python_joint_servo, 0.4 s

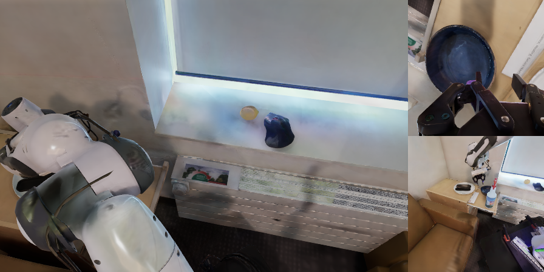R joints 10 49 3 -79 -19 118 37, 683 103 110, -9 -24 -97, 26 93 -26, 47. Camera 9 -3 988, 53 -30 -79, -49 -87 0
arm.servo_j([0.179, 0.862, 0.061, -1.383, -0.324, 2.058, 0.643])
arm.gripper.move(0.047)

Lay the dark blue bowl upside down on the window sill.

arm.servo_j([0.197, 0.924, 0.051, -1.302, -0.346, 2.049, 0.635])
